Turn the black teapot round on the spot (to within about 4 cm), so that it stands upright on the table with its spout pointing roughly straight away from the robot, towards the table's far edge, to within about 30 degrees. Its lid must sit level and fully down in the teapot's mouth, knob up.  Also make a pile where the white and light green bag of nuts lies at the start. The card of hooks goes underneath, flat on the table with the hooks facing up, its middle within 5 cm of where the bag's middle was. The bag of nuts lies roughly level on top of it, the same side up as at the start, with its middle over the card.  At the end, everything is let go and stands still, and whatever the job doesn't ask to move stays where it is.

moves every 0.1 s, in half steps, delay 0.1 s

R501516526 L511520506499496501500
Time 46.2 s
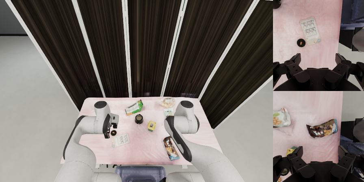C547 R574720348501600496500496400085e574631233 L450720348499600496500496400085e450631233

R503534551500498500500 L519542512499494501500
R504550571 L530562519497490503500
R505562584497496500500 L537576521494488502500
R507568593496494501500 L544582522494486502500
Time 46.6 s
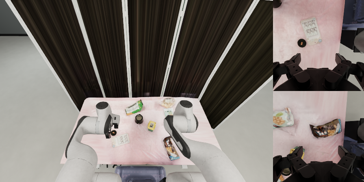C547 R574724355501600499500499400085e574629240 L452725349498600497502497400085e450630236

R508568597496494501500 L545582524494486502500
R510566598496494501500 L545582524493486501500
R512566599497494500500 L545580524493486501500
R512564599497494500500 L545580524493486501500
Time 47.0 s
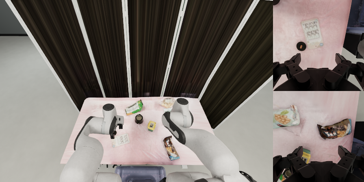C547 R574732367500600499502499400085e574625256 L457736352496600495508495400085e451626246

R511564597497496500500 L545580524493486501500
R512566599496496498500 L545580524493486501500
R512566599497494500500 L547580525493486501500
R514568600499494499500 L545578527493486501500
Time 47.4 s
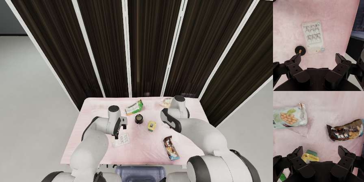C547 R574741381500600499504499400085e575624275 L463748355495600492514493401085e453624259

R515568599499494499500 L548578530493486501500
R514568597499494499500 L546578531493486501500
R515568599499494499500 L543580531493486501500
R514570600499494499500 L541580531494486502500
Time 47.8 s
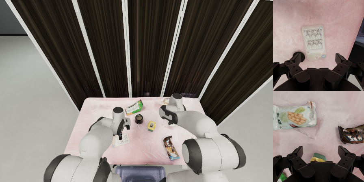C547 R575748391500600500505500400085e575626289 L468757358495599490519492402085e454624270

R514570600499494499500 L537582529493486504500
R514570600499494499500 L532582527493488504500
R515570602 L530582524493490504500
R514568597 L526580523494490502500
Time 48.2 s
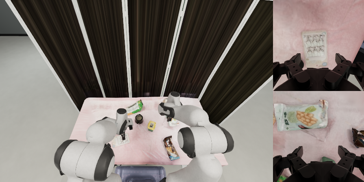C547 R576757403500600499507499400085e575631302 L471767360494599488525490404085e455625282

R512554577499496499500 L522562518496492501500
R512548567 L517554517497494503500
R511542560500494500500 L515546514
R511536554 L512540513
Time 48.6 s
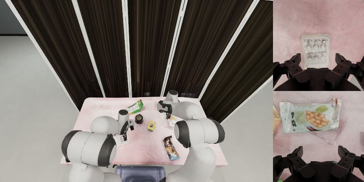C547 R576763412500600499508499400085e575637313 L473774361494599486527488404085e455627292

R511532549 L512536511499496501500
R509530543 L511532509
R506528537 L508530509
R505526533 L508528509
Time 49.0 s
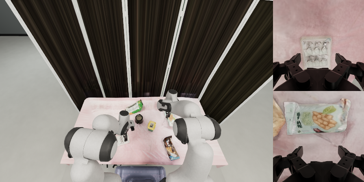C547 R577766417500600499509499400085e575640317 L474778361494599486528488405085e455629295

R505524530 L506526510
R505522530 L506526510
R507522529 L506524510499496501500
R507518523 L505520509
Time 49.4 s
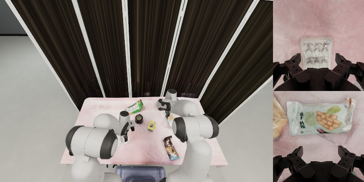C547 R577768420500600499509499400085e575642320 L474780361494599485528488405085e455629297

R505516517 L505518509
R506514513 L504514510
R505512509 L502512509
R505510509 L502512509
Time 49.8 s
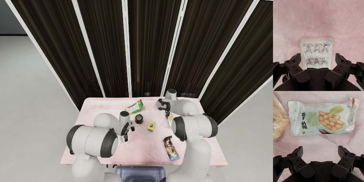C547 R577768421500600500509500400085e575643321 L474780362494599485529487405085e455630299

R505510509 L502512509
R504510507 L504512507
R502508506 L502510506
R503504503 L503506503
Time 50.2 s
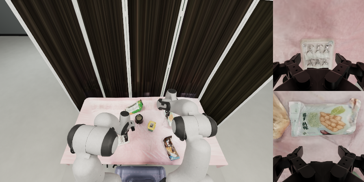C547 R578770422500600499510499400085e576644322 L474782362494599485530487405085e455630300

R500500500
hold
R499496499 L499496499
R497496497 L499496499
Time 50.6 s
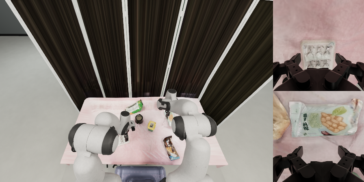C547 R578770423500600499510499401085e576645323 L475782363494599485530487405085e455631301

R499498496 L499496499
R499498496 L499496499
R499498496 L499496499
R499498496 L499496499
R499498496 L499496499
R499498496 L499496499
R497528497 L499504499
R496558498 L500514500
R497566500 L500516500
R498582504 L501526499
R499590511 L503536497
R499580514507500499500 L506534492
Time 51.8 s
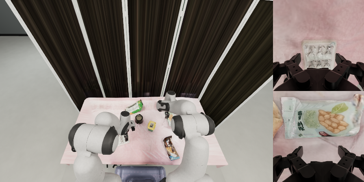C547 R578779421500600497510497401085e576648326 L474783363493599486529488405085e455631302

R499568514507500499500 L506528486
R515546514507500499500 L508520482500498500500
R529526514507500499500 L507512481
R558512508507500499500 L505516482514500504500
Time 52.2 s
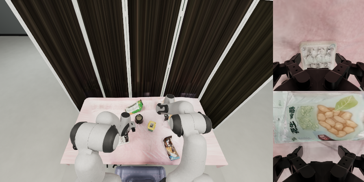C547 R579788420500600497510497401085e577652330 L475786362493599487530489405085e456632304

R578506500507500499500 L502522487526500509500
R593506490507500499500 L501518486522498507500
R596506482507500499500 L503512482511498504500
R595506475507500499500 L502506487503498500473
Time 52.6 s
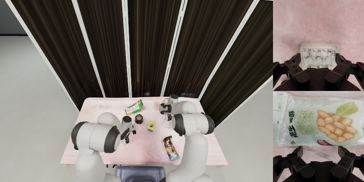C547 R592788419499600497510497401085e582652329 L476788361490599496530499404083e457632303

R591504470 L499502493501498499473
R588500467 L496486496501498499476
R587496466 L498474491500500500485
R578494468 L496448490499500499486
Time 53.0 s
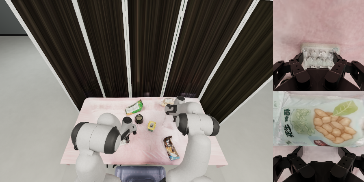C547 R604789416499600497510497401085e586652329 L476787362490599498530501405072e457631301

R571494472 L497422487497500500486
R558494475 L495410486497500500486
R535494482 L494396484
R516494488 L491394481
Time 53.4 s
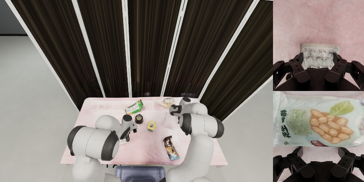C547 R614789412499600497511497401085e590651327 L477775363490599498531502405072e456628291

R505496493 L490396477
R498466494 L490428477
R493436493 L492458475494504500490
R492424494 L495486473494504500490
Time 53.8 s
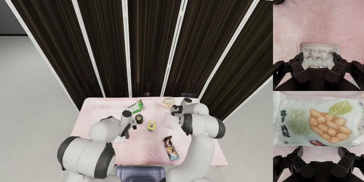C547 R614787412500600499511499401085e590649325 L476764364490599500532503405072e455625281

R512414492501500501500 L496500474492504499490
R531414486497500505500 L499506477492504499490
R539430484495500507500 L498504480493502498490
R561446481495500515500 L499502487
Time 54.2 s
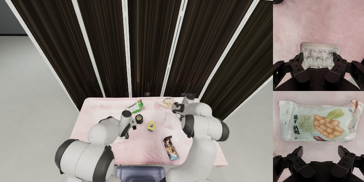C547 R617774412499600501511502401085e590644320 L476764361490599498531501405072e455624279

R575460479493502522500 L496500493
R575472485493500525500 L495498497
R579474489494500529500 L497496500
R574478496494500529500 L500496500
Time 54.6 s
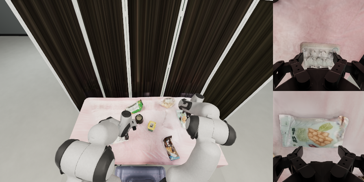C547 R628768408489599499510500401085e594642316 L476764360490599497530500405072e455624279

R566482503494500529500
R546492510496500522500
R536498514496498520500
R529502514497498518500
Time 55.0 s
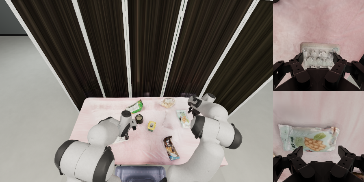C547 R638764405478597498510500400085e601644315 L476764360490599497530500405072e455624278

R526502514496498517500
R528500513496500517500
R526500511496500514500
R525500513498500513500
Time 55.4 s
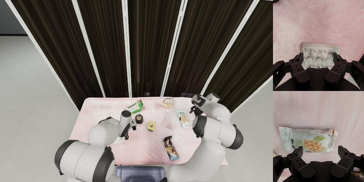C547 R641763405473596497510500401085e603646316 L476764360490599497530500405072e455624278

R522502513498500513500
R521502511498500513500
R519502510498500513500
R515502511496500511500
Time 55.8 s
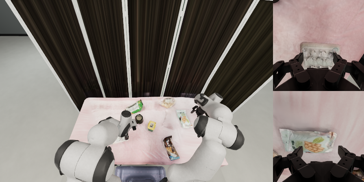C547 R644762405470595497510500401085e605647316 L476764360490599497530500405072e455624278

R511504512497500508500
R506504513498498507500
R503506513498498507500
R502506511498500507500
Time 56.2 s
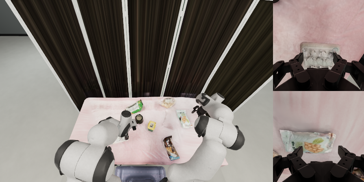C547 R645762405468595497511500401085e607648317 L476764360490599497530500405072e455624278

R502506511498500507500
R505506512
R505504509
R502502506
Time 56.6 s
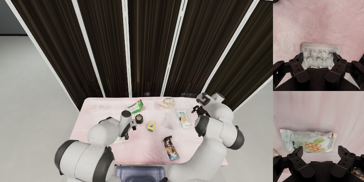C547 R646763406466594496510500401085e608650318 L476764360490599497530500405072e455624278

hold
hold
R499496499
R497496497
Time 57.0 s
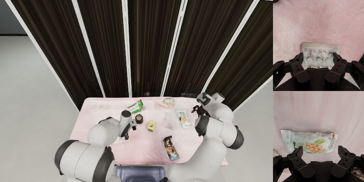C547 R646763407465594496511500401085e609651319 L476764360490599497530500405072e455624278

R499498496
R499498496
R499498496
R499498496
R499498496
R499498496499500499460 L526498511500512500490
R499498496499500499460 L555496523500524500490
R499498496499500499460 L580494533500534500490
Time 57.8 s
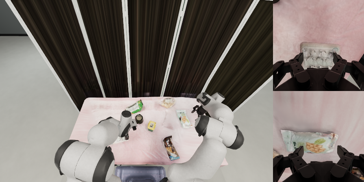C547 R646763407465594496511500401072e609651319 L478763361490599498528500404072e455624279

R499498496499500499460 L566496532499530501490
R499498496499500499460 L569498535497532503490
R499498496499500499460 L568500541497536503490
R499500496499500499460 L577498547497540503490
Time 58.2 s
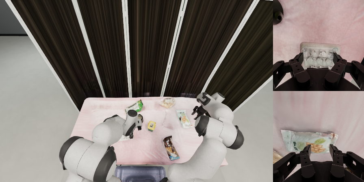C547 R646763407465594496511500401037e609651318 L489762364491600500515501401072e457625282

R499500496499500499463 L559500539497532503490
R499502496499500499472 L563500541496532504490
R500502497499500499481 L567500542496536504490
R501502499499500499490 L579498547497540503490
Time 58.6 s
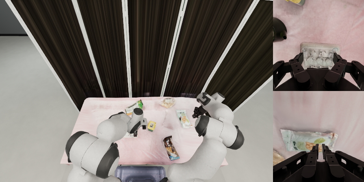C547 R645763406465594496511500401002e608650318 L500761368490600501501501400072e460626286

L561500539497532503490
L564502539497534503490
L567502542497536503490
L578498549498542504490
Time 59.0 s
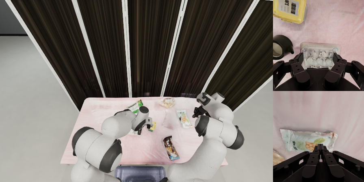C547 R645763406465594496511500401001e608650318 L510760372491600502486501401072e462628292

L561500542498532504490
L567500542498534504490
L571502547498536504490
L580502552498540504490
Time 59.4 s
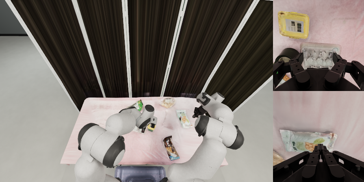C547 R646763406466594496511499401001e608650318 L520759376491600504472501404072e465631297

L563502543497532503490
L567506545497534503490
L571506547498536504490
L582506553498540504490
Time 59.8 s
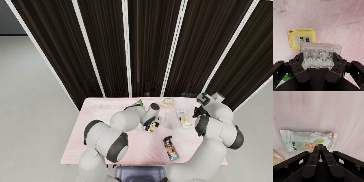C547 R646763406466594495511499401001e608650318 L531759380492600505458501409072e469634302

L565506544498532504490
L570508545500534503490
L574510550500536503490
L583510555500540503490
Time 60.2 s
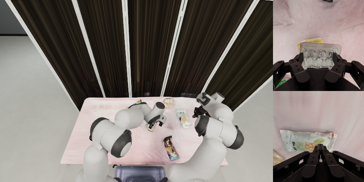C547 R646763406466594495511499401001e608650318 L541760384492599506445501416072e473638308

L565508546500532503490
L571510547500532503490
L575512551498536504490
L586512555500540503490
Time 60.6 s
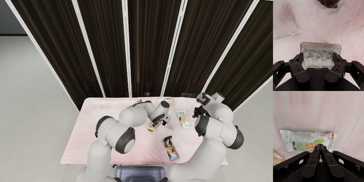C547 R646763406466594495511499401001e608650318 L553760388493599507432501427072e477644313

L568510549500532503490
L572514551500532503490
L576514553500536503490
L587512559500540503490
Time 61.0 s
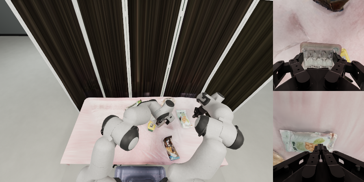C547 R646763406466594495511499401001e608650318 L562762392494599508423500436072e482649318

L571510550500532503490
L575512551500532500490
L579512556501534501490
L588512561501540501490
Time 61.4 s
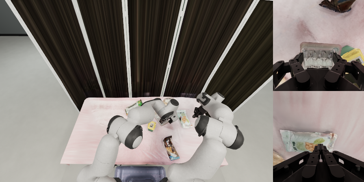C547 R646763406466594496511499401001e608650318 L572763395495600508415500448072e487657322

L571510552501530501490
L573516553501534501490
L577522557501538501490
L577524557501538501490
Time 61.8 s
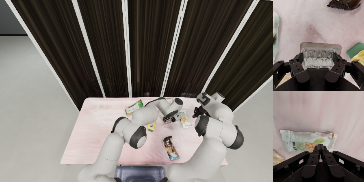C547 R646763406466594496511499401001e608650318 L582765399496599509408500462072e493667324

L569548554500538500490
L558570550501538499490
L543574545501534499490
L526574541501530499490
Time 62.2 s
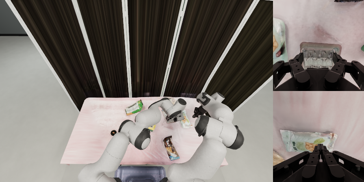C547 R646763406466594496511499401001e608650318 L591772402497600509402499478072e499679326

L516564536501526499490
L512550535503522497490
L512538532504518496490
L514530531506516495490
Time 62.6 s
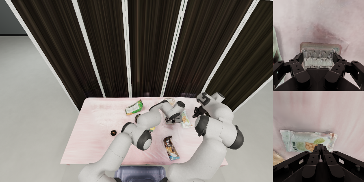C547 R646763406466594496511499401001e608650318 L591782403496600507401497487072e501687328

L515524529507516496490
L514516528507514496490
L514514528506510495490
L514514528506508495490
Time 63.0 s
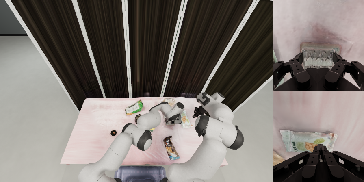C547 R646763406466594496511499401001e608650318 L591786403497600508401497490072e502690328

L512508529506508495490
L511512528506508495490
L511518528504508496490
L510518526504508496490
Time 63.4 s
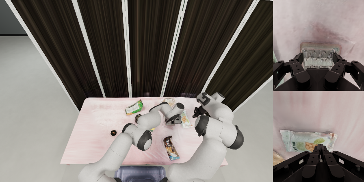C547 R646763406466594496511499401001e608650318 L592787404497600508400498490072e502691328

L510516526504508496490
L508514525506506498490
L508512525506506498514
L508512525506506498513
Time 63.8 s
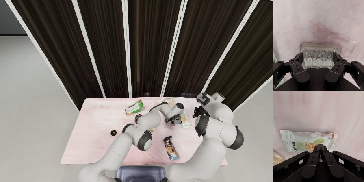C547 R646763406466594496511499401001e608650318 L592787404497600508400498491072e502692328

L507512523504506496513
L509508522504506496506
L507500517503504497500
L505494512
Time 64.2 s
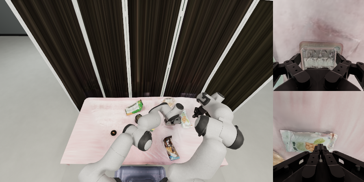C547 R646763406466594496511499401001e608650318 L593789406499600510400499493085e503694328

L502496506
hold
L502496496
L500496494
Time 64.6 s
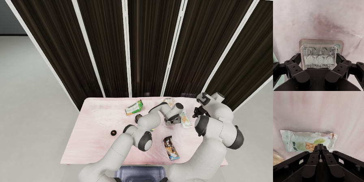C547 R646763406466594496511499401001e608650318 L593789407499599511400500493085e503695329

L499496496
L497496497
L496498498
L496498498
L496498498
L496498498
L496498498
L496496498
